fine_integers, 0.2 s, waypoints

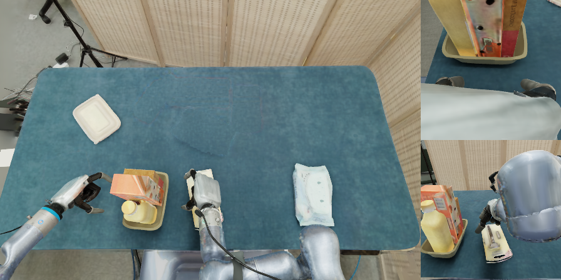R 338 71 86, -5 77 -64, 100 2 -6, 81, tips -21 85 124, -40 156 130, -35 78 85, -49 75 73, -66 69 67. L 322 317 81, -12 -68 -72, 99 -14 -3, 82, tips 0 83 126, 19 154 138, 23 79 99, 39 77 85, 54 69 73. Camera 210 -19 849, 37 2 -93, 3 -100 -1
33784,7074,8644,-16842,-16745,-7309,8088,-2141,8460,12354,-3963,15648,13047,-3539,7768,8518,-4946,7459,7312,-6593,6931,6733,32171,31674,8148,19173,16768,-8000,8242,-23,8271,12563,1856,15380,13767,2339,7868,9874,3867,7663,8486,5360,6898,7300

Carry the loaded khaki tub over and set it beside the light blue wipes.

33423,8407,7997,-16802,-16702,-7292,8039,-2141,8459,12354,-3963,15648,13047,-3539,7768,8518,-4946,7459,7312,-6593,6931,6733,32179,31361,7861,19221,16762,-8038,8051,-22,8264,12568,1857,15387,13766,2339,7868,9874,3867,7663,8486,5360,6898,7300
